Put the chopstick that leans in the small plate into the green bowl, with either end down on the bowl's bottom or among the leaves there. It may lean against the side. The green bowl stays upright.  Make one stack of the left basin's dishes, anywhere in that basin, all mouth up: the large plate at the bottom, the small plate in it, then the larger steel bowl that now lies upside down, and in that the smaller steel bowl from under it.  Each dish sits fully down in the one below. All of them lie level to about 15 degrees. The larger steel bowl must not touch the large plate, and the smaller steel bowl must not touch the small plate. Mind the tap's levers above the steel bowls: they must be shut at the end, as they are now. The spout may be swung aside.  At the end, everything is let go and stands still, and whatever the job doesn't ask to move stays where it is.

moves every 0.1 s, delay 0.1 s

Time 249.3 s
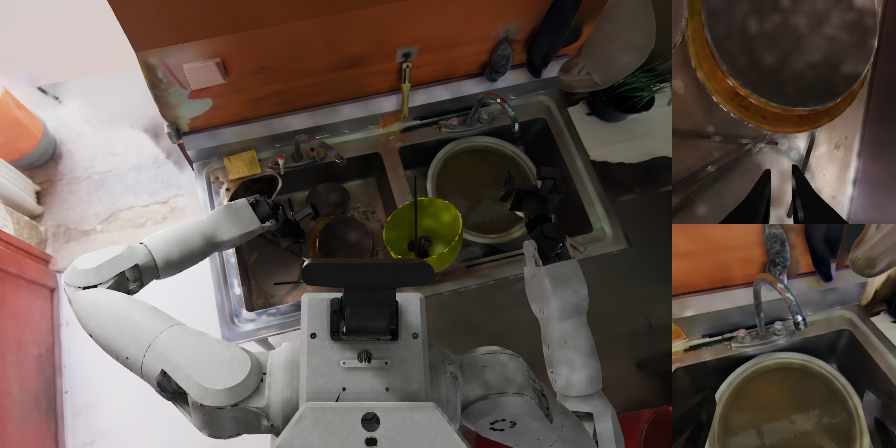C571 R616774380506537593600502493090e633790230 L477853360542590491537474411013e375761303

L504499509510516502500
L504498510510516502500
L504498510510516502500
L503499510510516502500e505504503
L503499509509516502500e505508499
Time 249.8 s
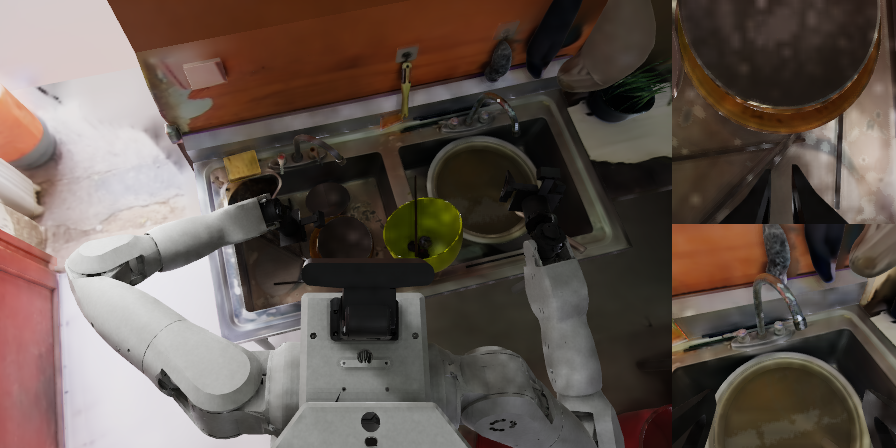C571 R616774380506537593600502493090e633790230 L478854363536593496509492401013e377758309

L503503506509515502500
L502507500507516503500
L503507508508516503500
L505505520509516502500e511511504
L508508532510516501500e516518506
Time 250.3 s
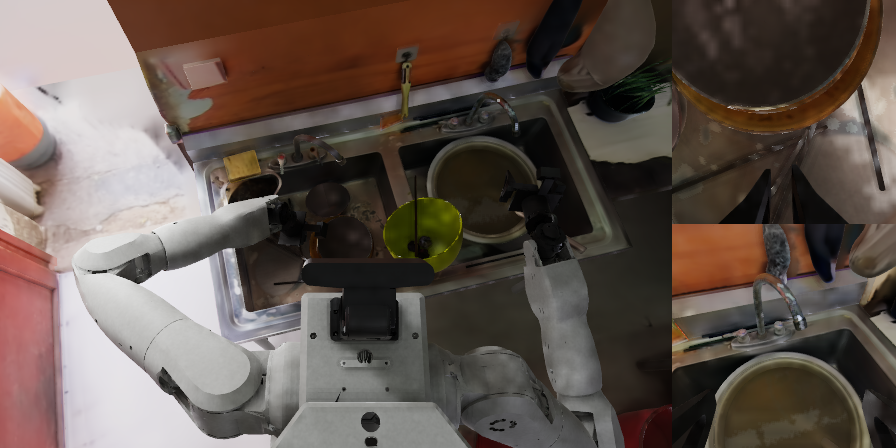C571 R616774380506537593600502493090e633790230 L478857366530595500481506402013e380759311

L508517530508517501500
L505519509502510502500
L507514513502509501500e515514505
L507510523505510501500e517515505
L505514526506510501500
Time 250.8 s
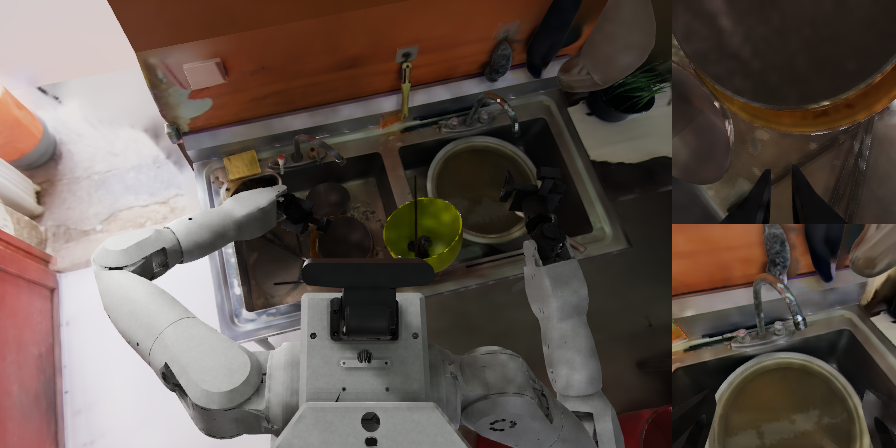C571 R616774380506537593600502493090e633790230 L480863379529596505459516410013e386765314

L505511510502506501500
L505507509501505501500
L504505511502505500500e509509502
L504505514503506500500e510510501
L503505511502504500500
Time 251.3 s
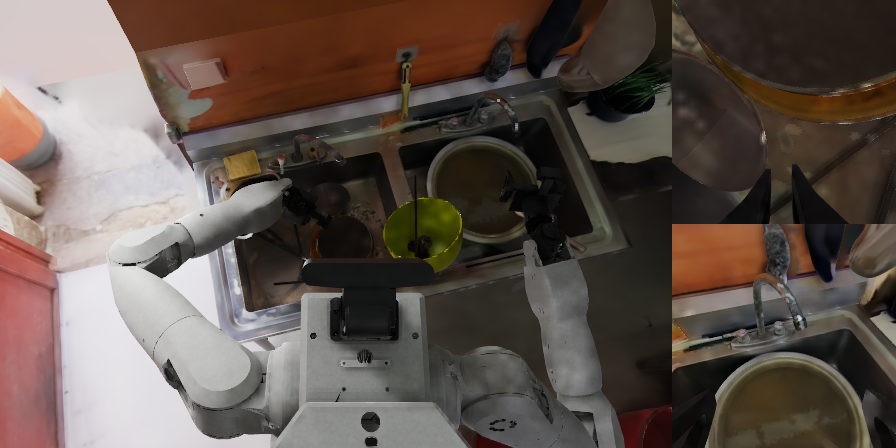C571 R616774380506537593600502493090e633790230 L482867387528596508449522416013e392769317

L501508504500504501500
L503506503500504501500
L503503506501503500500
L502502507502503500500
L502503506502503500500e505506499
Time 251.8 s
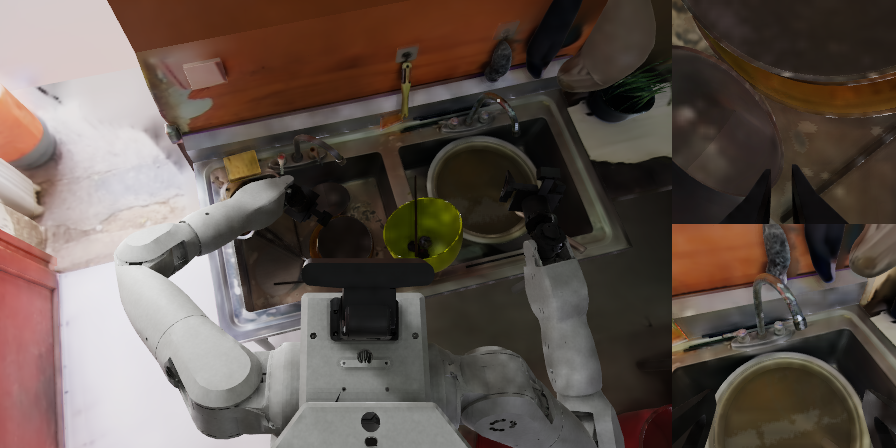C571 R616774380506537593600502493090e633790230 L483870389528596507445522420013e395771318

L501501504e504505498
L502500501
L501502498
L501501498
L501500498
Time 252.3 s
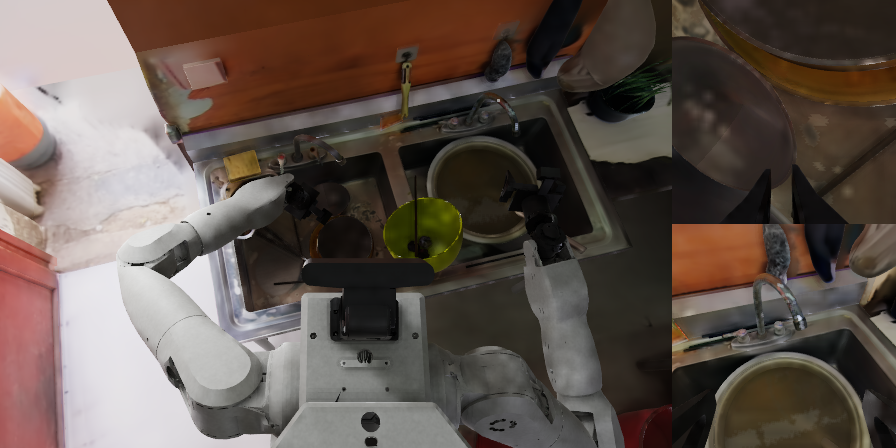C571 R616774380506537593600502493090e633790230 L483870392528596510443524421013e396772318

hold
hold
L502509497499500499513
L503516495500500499513
L504518492500499499508
L504512493
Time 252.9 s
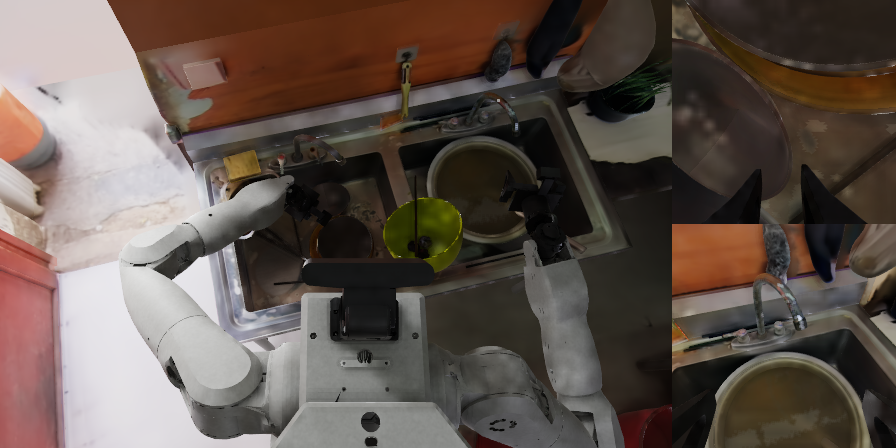C571 R616774380506537593600502493090e633790230 L483873391529595509443524421024e397773318

L503509498
L503508502
L503507503
L504506502
L504507501
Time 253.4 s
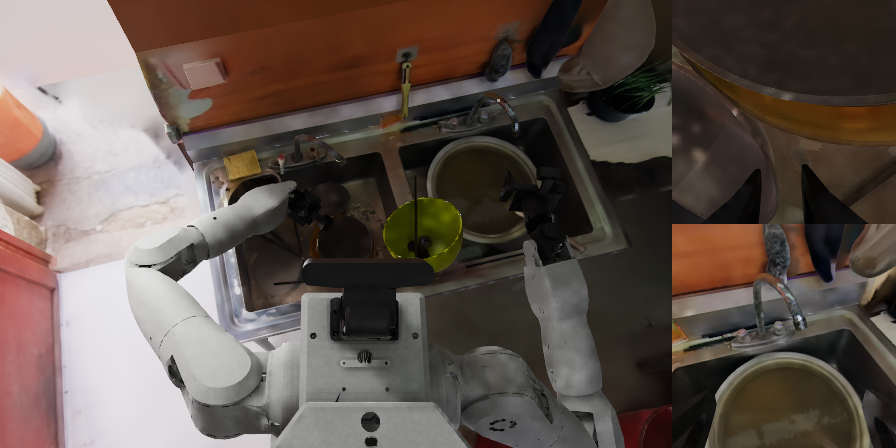C571 R616774380506537593600502493090e633790230 L484878390529595509444524421025e399776317

L504508500
L503508499
L502505500e503506496
L501502500e502505496
hold
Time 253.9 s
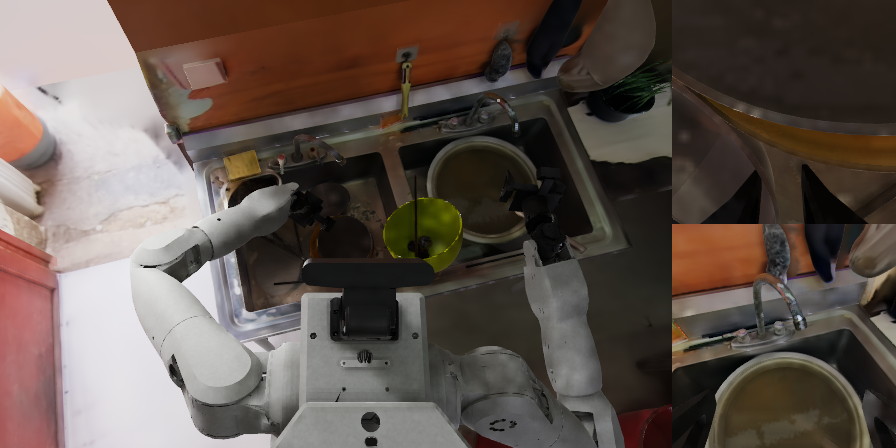C571 R616774380506537593600502493090e633790230 L486881390529595509444524421025e401778317

hold
hold
hold
L500499500500500499475
L500500500500500499475
L499500500500500500488
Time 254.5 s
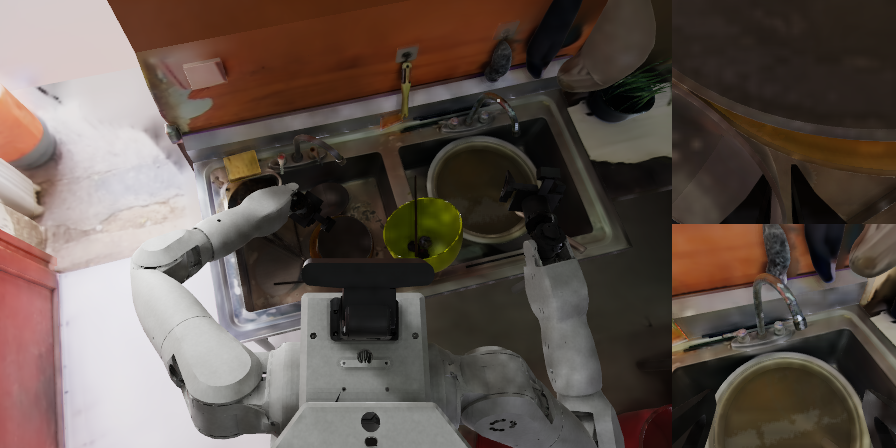C571 R616774380506537593600502493090e633790230 L486881390530595510444526421009e401778317

L499502498499500500494
L499502498499500500495
L499501498499500500495
L498501498
L499501498
L500497497
L500493496
L500484497
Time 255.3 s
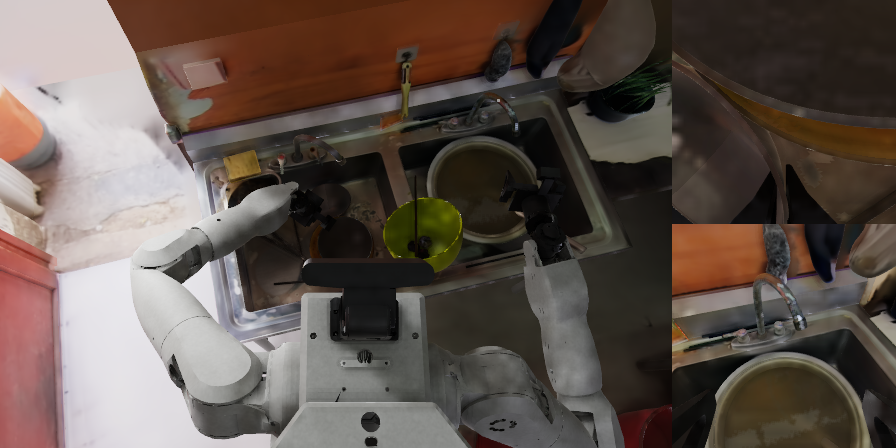C571 R616774380506537593600502493090e633790230 L486880390530595509444526421006e400778316

L500477499
L493463503502501494495
L486451506502501489495
L485444501504506492495
L488444496507510498495
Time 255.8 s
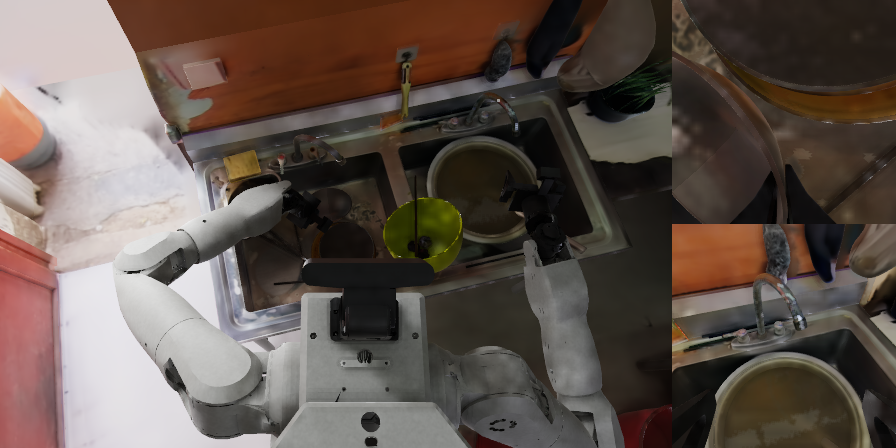C571 R616774380506537593600502493090e633790230 L486870384536593504443526422005e394774314

L502442489509514502495
L513440484509517503495e483481497
L519451483511517502495e489488497
L519463482511516500495
L515493479511514499495
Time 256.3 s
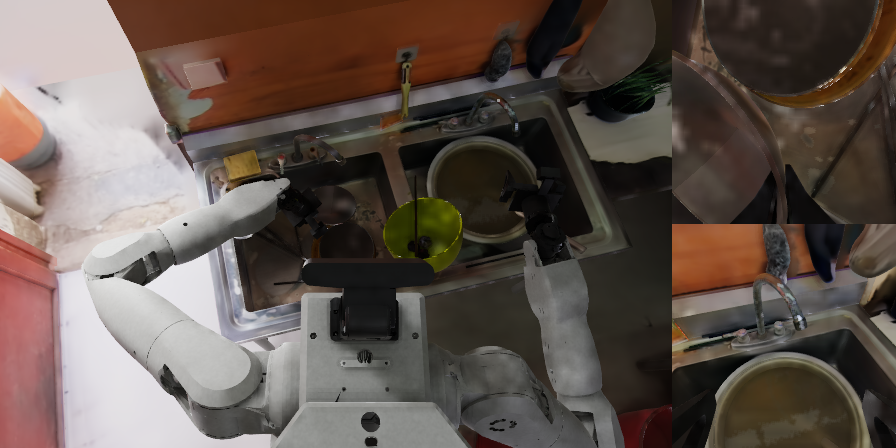C571 R616774380506537593600502493090e633790230 L487844376534594507423532444005e383764311

L513511481511512497495
L512516485508509497495
L511520484507508497495
L512521487509508495495
L513520488509508495495
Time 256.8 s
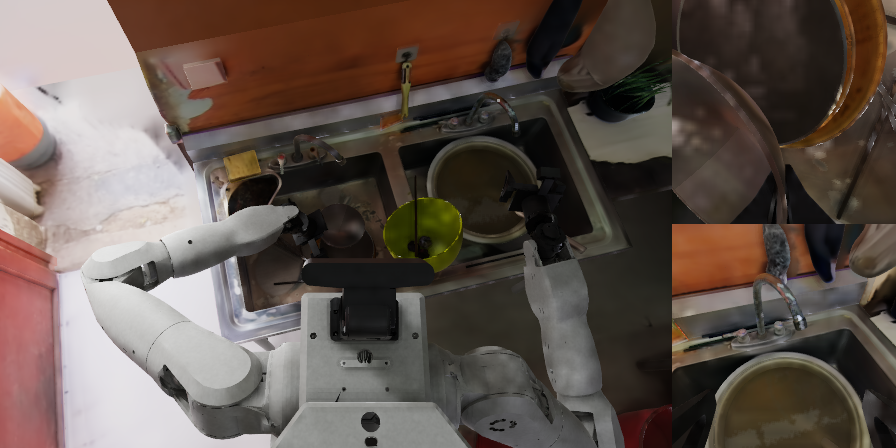C571 R616774380506537593600502493090e633790230 L491852365537592514415540465005e381766307

L509513492505505497495e502513490
L504512496504504498495e502512490
L504511499505503497496
L503511499505503498496
L503508500504502498496
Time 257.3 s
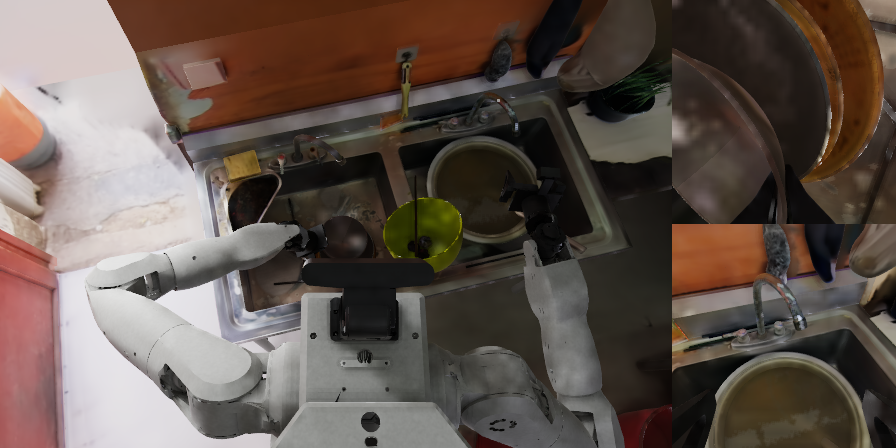C571 R616774380506537593600502493090e633790230 L493861360541590518413544477005e381771302

L503505503504501498496
L505502504503501498496
L505501503503501498496e502508494
L506501503503502498496e502508493
L505503500503502498496
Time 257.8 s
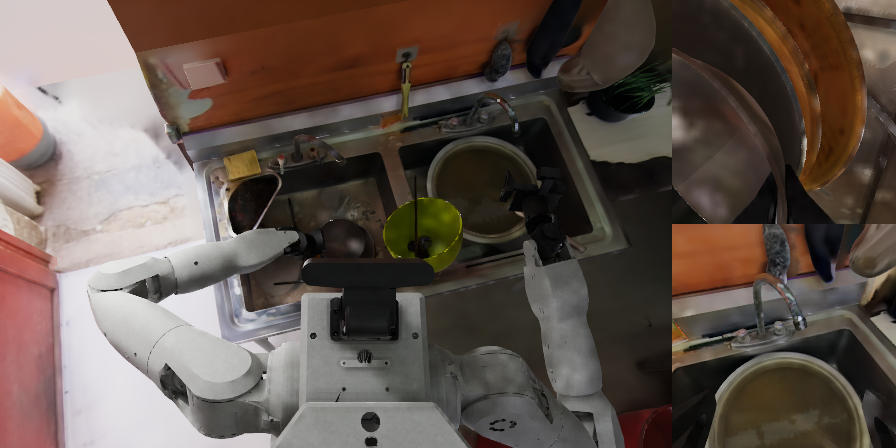C571 R616774380506537593600502493090e633790230 L491866359541589520412544481005e382773301

L505504499502502498496
L505498504502500497496
L505495506502500498496
L505494506
L504494507
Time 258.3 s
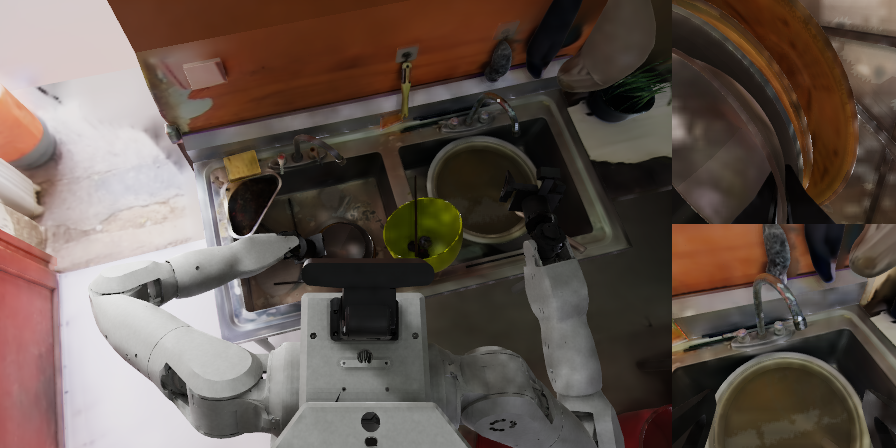C571 R616774380506537593600502493090e633790230 L492869357541589520412545483005e382774299

L504494506
L505494506
L504495505
L502496505
L501498503
L501498502
hold
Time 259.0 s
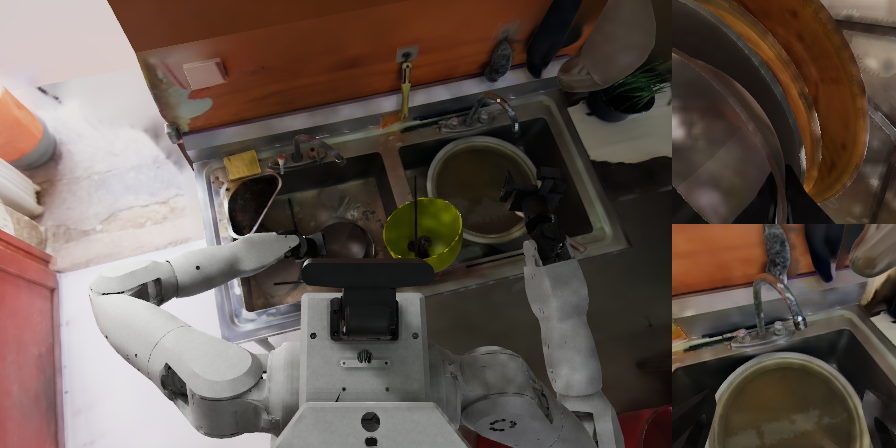C571 R616774380506537593600502493090e633790230 L492868358542588521413546483005e382774299

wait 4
L501502498499500498496
L503505497498500497496
L502505496
L503505495498500498496
L504506493497500497496
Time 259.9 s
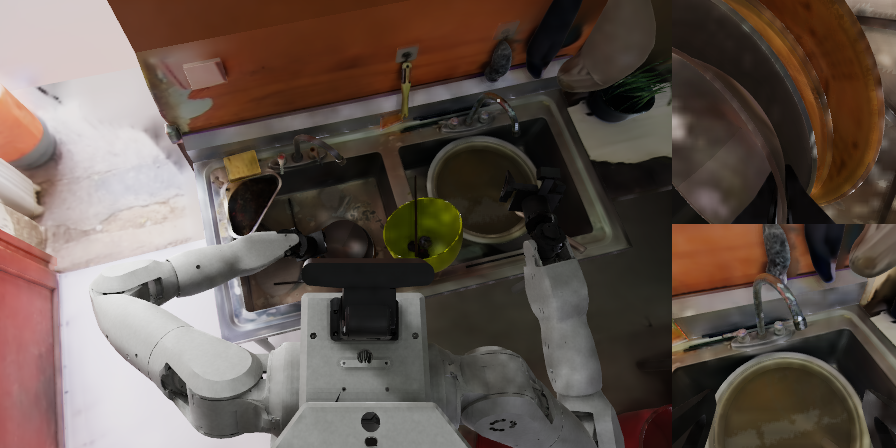C571 R616774380506537593600502493090e633790230 L493868359545587521414548483005e383775299

L503505493497501498496
L503506494498501498496
L503507495
L502506495
L502507494498500499496
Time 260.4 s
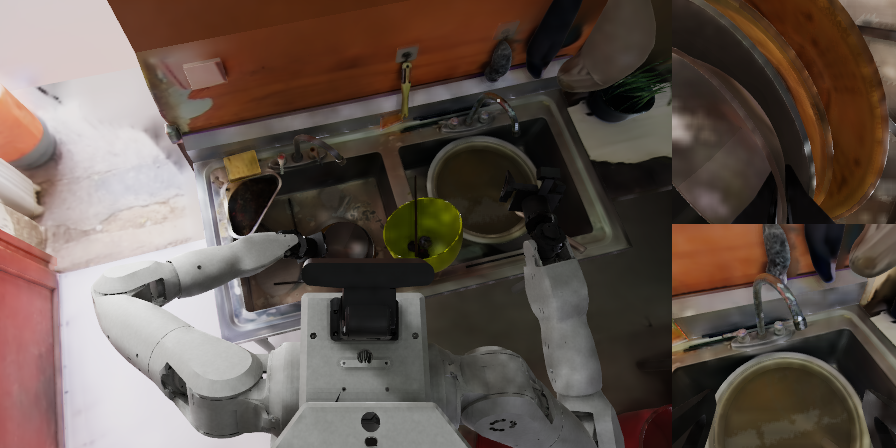C571 R616774380506537593600502493090e633790230 L494870358548586519416551482005e383776299

L501508495
L501507495
L501507495
L500509495
L500508496
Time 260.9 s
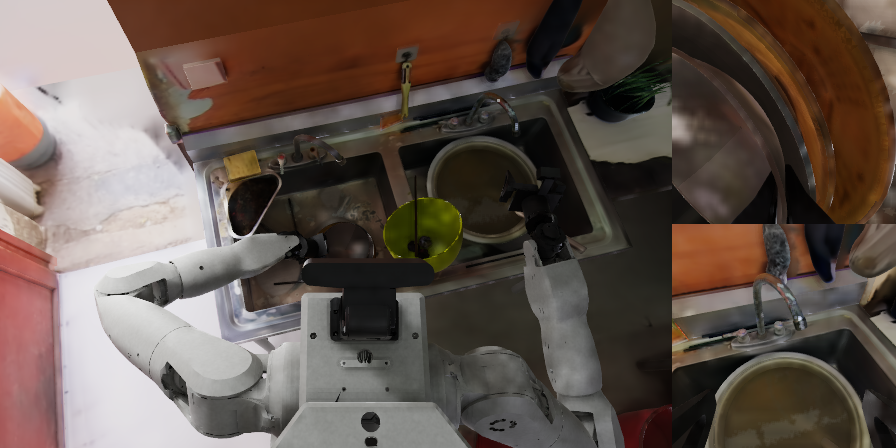C571 R616774380506537593600502493090e633790230 L495872358549585519417552482005e384777299

L500505496
L500500500500500500496
L500500500
L500501498
L500502497
L499502497499500500514
L499502497499500500508
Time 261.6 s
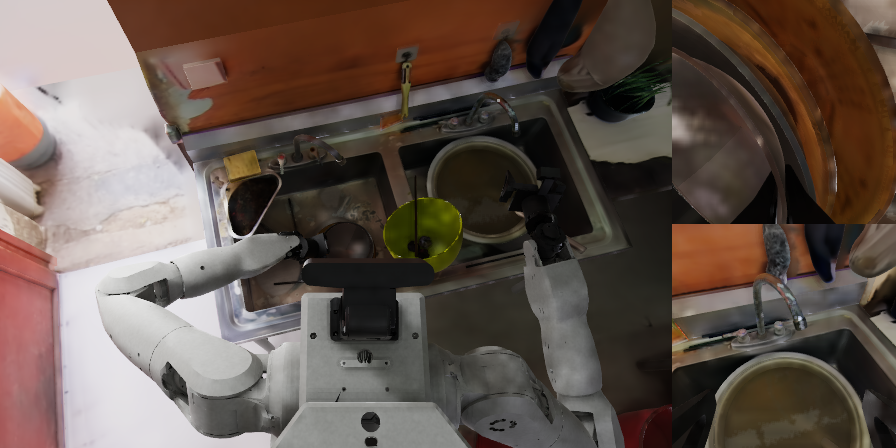C571 R616774380506537593600502493090e633790230 L496872358549585519417552481005e385777299

L499502498500500500505
L499501499
L499501498
L499501499
L488482495
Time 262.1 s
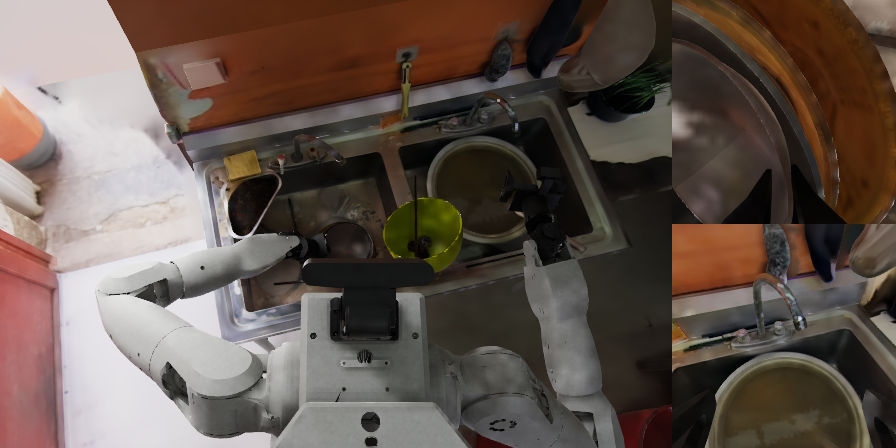C571 R616774380506537593600502493090e633790230 L496872358550585519417553482012e383776298

L477462491
L468449490
L464447495
L467447495
L471447490
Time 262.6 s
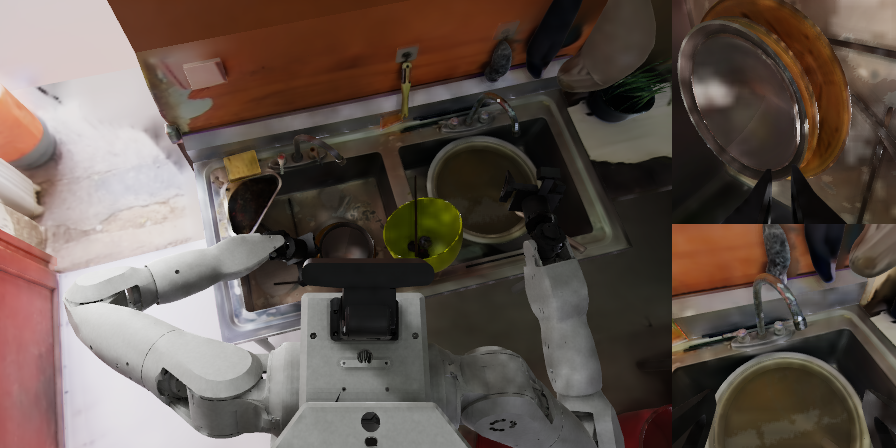C571 R616774380506537593600502493090e633790230 L488856353550584518417553481012e374767293

L473447487
L472447489e474467473
L480468495e484481481
L490490498
L498506493
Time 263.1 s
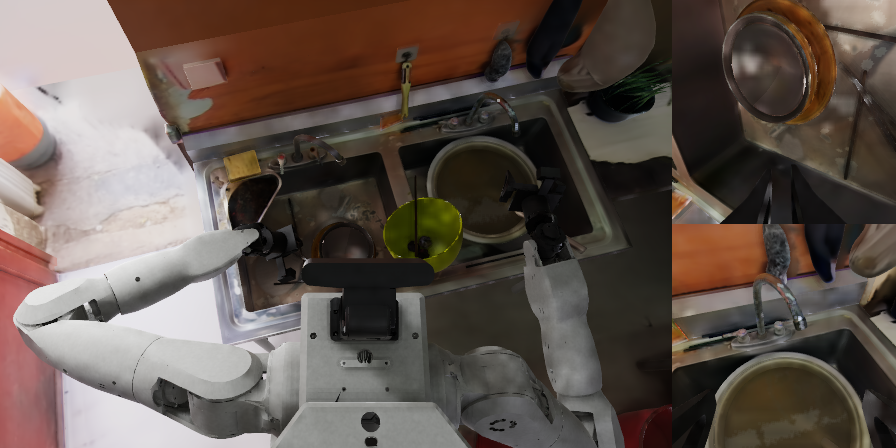C571 R616774380506537593600502493090e633790230 L477830350550584521418554483012e361752283

L502503496
hold
hold
hold
hold
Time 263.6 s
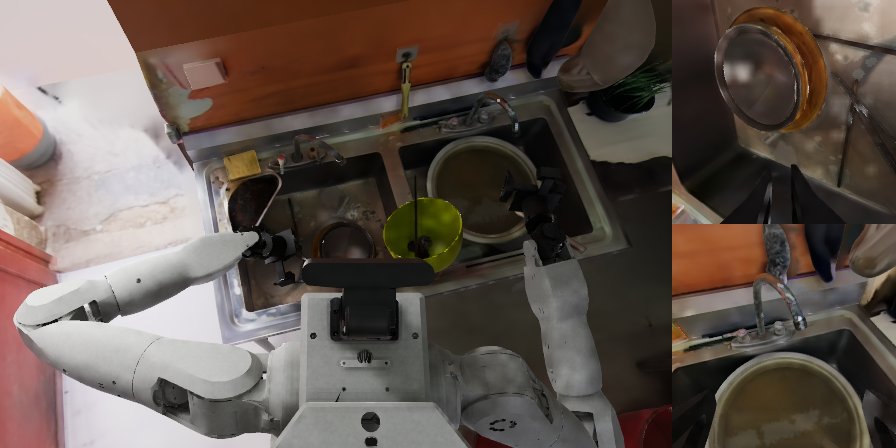C571 R616774380506537593600502493090e633790230 L476833348550585519417553481012e361752282

hold
hold
hold
hold
hold
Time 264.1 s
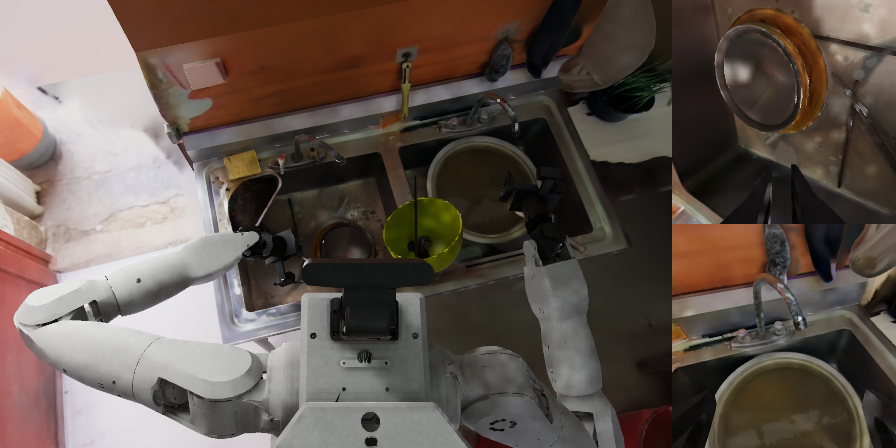C571 R616774380506537593600502493090e633790230 L476833348550585519417553481012e361752282

hold
hold
hold
hold
hold
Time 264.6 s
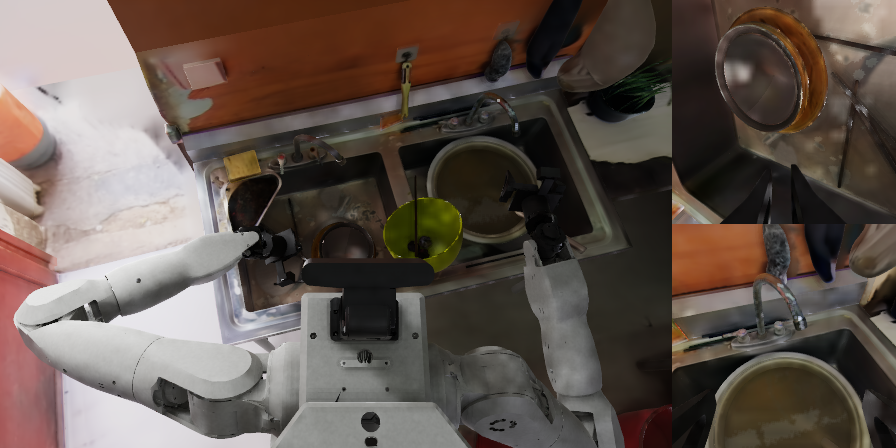C571 R616774380506537593600502493090e633790230 L476833348550585519417553481012e361752282

done
